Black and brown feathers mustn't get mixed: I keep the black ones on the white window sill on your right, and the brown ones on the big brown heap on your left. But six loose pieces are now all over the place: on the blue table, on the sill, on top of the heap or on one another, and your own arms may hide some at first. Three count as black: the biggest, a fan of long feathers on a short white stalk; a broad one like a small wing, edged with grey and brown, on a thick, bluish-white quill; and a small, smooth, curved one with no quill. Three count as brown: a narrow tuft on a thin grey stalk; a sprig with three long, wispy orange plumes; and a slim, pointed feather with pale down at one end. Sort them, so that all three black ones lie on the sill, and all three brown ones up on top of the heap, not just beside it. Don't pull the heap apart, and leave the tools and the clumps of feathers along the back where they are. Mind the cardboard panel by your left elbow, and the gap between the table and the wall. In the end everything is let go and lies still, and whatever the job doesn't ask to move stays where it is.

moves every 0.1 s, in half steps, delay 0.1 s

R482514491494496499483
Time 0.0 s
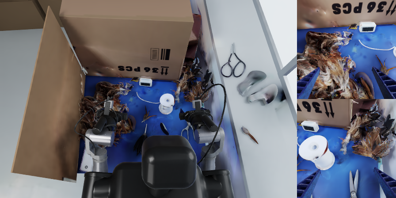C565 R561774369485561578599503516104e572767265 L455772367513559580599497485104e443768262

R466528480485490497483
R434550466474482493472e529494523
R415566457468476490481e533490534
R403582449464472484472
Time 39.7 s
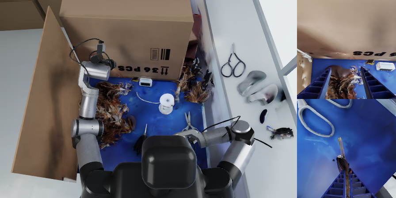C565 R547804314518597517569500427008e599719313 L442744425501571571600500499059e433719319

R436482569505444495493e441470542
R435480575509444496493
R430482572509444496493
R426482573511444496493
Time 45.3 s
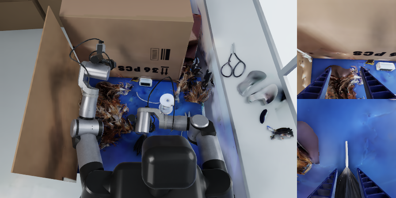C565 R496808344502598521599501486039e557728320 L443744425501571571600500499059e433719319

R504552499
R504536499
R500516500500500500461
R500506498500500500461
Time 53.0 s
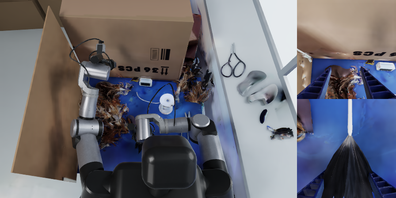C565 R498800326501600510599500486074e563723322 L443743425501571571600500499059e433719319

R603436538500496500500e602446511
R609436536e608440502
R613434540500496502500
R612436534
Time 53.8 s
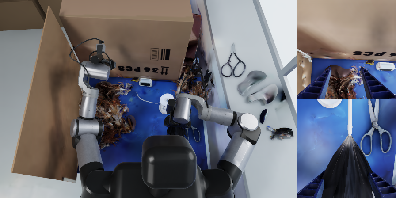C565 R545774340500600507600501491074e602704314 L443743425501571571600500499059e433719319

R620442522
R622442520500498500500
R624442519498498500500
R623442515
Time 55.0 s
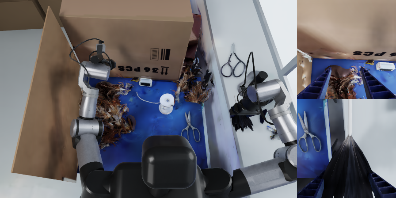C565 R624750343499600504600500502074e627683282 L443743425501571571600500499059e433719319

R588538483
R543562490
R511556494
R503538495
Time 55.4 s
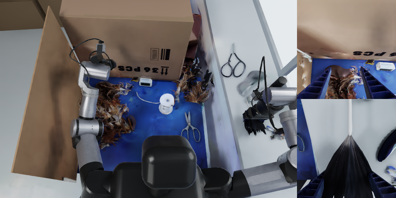C565 R636759341500600504600500500074e628683279 L443743425501571571600500499059e433719319

R498520500498498500522
R498510498498498500522
R500502500500500500514
hold
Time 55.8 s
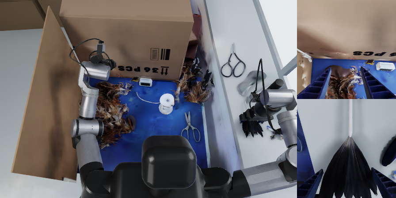C565 R635762341499600503600501502095e628684279 L443743425501571571600500499059e433719319

hold
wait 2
R500484502500500498508
R499470506500500498508
R487444519500500500505
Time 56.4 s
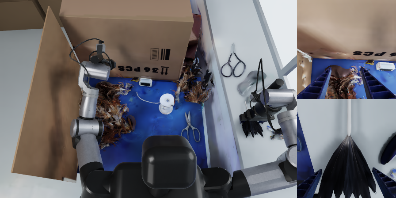C565 R636759341500600503600500502102e627684281 L443743425501571571600500499059e433719319

R478428524
R455428533
R441440534
R446458528
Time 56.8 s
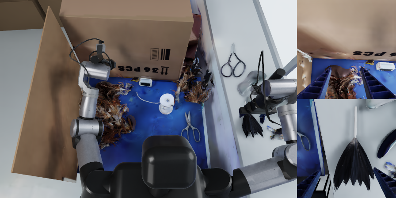C565 R628746346500600502600500501102e625684285 L443743425501571571600500499059e433719319

R461470520
R480486510
R493494505
hold
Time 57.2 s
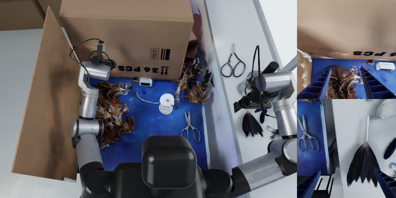C565 R623742349500600503600500501102e624684289 L443743425501571571600500499059e433719319

hold
hold
hold
hold
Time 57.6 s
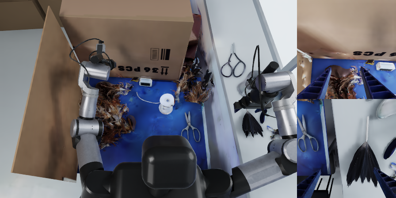C565 R623742349500600503600500501102e624684289 L443743425501571571600500499059e433719319

hold
hold
hold
hold
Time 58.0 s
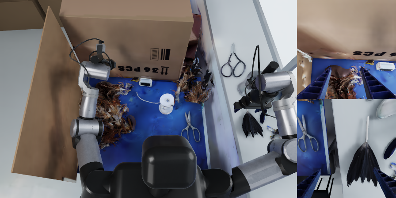C565 R623742349500600503600500501102e624684289 L443743425501571571600500499059e433719319

hold
hold
hold
hold
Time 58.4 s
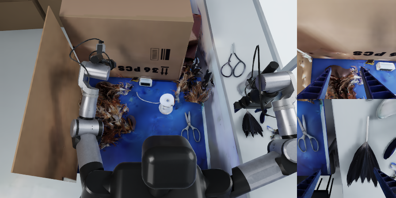C565 R623742349500600503600500501102e624684289 L443743425501571571600500499059e433719319

done
